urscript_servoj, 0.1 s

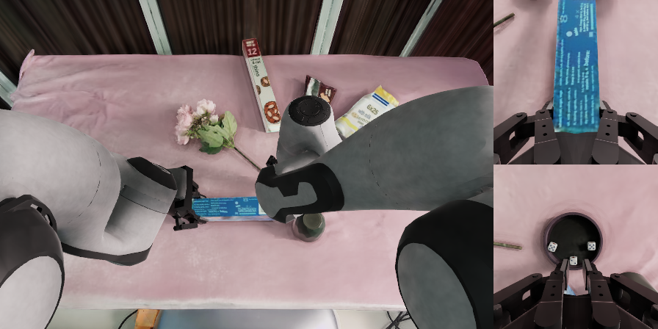R joints -5 15 17 -145 -11 159 8, 439 -134 53, -1 0 -100, -50 -86 0, 18. L joints -11 17 -5 -148 -78 152 103, 386 89 25, 0 -50 -86, -100 -1 0, 43. Camera 128 -33 872, 41 1 -91, -3 -100 -2
servoj([-0.0804, 0.2579, 0.3002, -2.5365, -0.1950, 2.7698, 0.1369]) # right
rq_move(200) # right
servoj([-0.1912, 0.2966, -0.0881, -2.5744, -1.3613, 2.6496, 1.7967]) # left
rq_move(126) # left

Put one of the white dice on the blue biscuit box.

servoj([-0.0668, 0.3121, 0.2766, -2.5083, -0.2316, 2.7970, 0.1528]) # right
rq_move(202) # right
